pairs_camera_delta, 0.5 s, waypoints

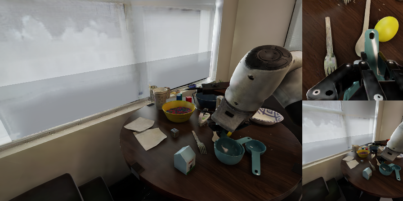R 267 116 554, 13 58 80, 99 -5 -12, 22. Camera 413, -8 -92 -38

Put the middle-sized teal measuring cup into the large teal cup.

position x=+4 y=+3 z=+2 rotation rx=+1.3 ry=+0.1 rz=+0.7 grip=+18
